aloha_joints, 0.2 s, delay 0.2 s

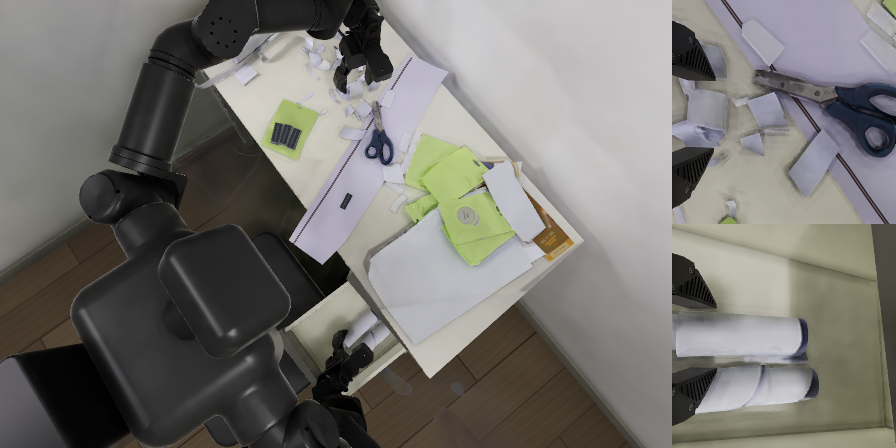R joints 155 -121 -60 -104 -78 -34 -36, 141 -231 -268, 42 20 -89, 10 -98 -18, 57. L joints 70 146 39 -57 35 -5 -67, 568 326 55, 0 0 -100, -97 26 0, 63. Camera 175 -107 997, 12 16 -98, 80 -60 0
[1.217, 2.553, 0.682, -0.989, 0.610, -0.082, -1.166, 0.58, 2.710, -2.109, -1.054, -1.807, -1.359, -0.601, -0.632, 0.53]

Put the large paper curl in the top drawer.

[1.288, 2.568, 0.684, -0.944, 0.606, -0.100, -1.121, 0.59, 2.589, -1.844, -1.004, -2.149, -1.291, -0.417, -0.665, 0.54]
